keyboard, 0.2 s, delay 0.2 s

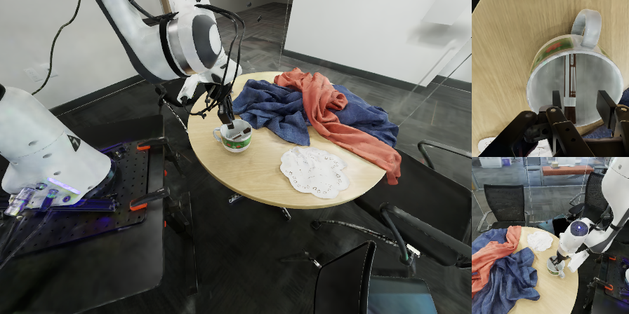R -21 383 465, 24 97 -1, 5 0 100, 42. Camera 507, -1 78 62, 100 1 0

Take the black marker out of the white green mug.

-
